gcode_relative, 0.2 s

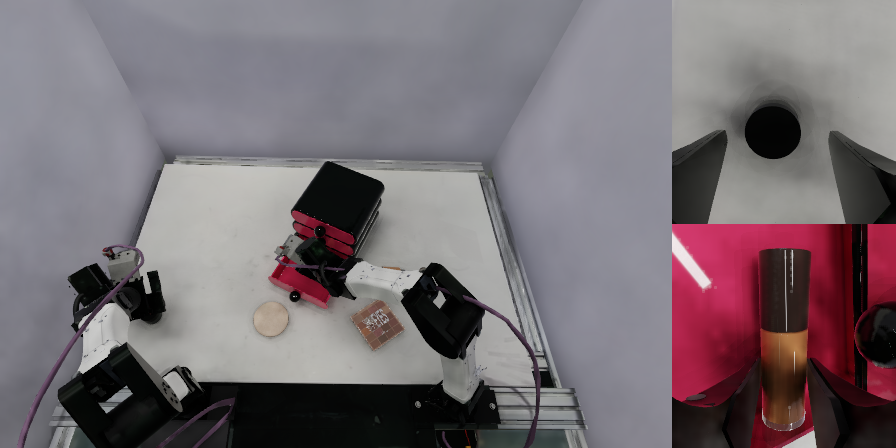R 351 8 39, 63 25 -73, 73 -51 46, 32. L 217 460 67, 56 15 -81, 26 -96 0, 79. Camera -99 0 938, 55 -2 -84, 0 -100 3

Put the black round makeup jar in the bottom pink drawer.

T1 G91 G1 X0.2 Y-0.4 Z-0.2 A0.1 B0.0 C0.4 S0.0
T2 G91 G1 X-0.1 Y-0.7 Z-0.2 A0.0 B-0.1 C0.0 S80.3
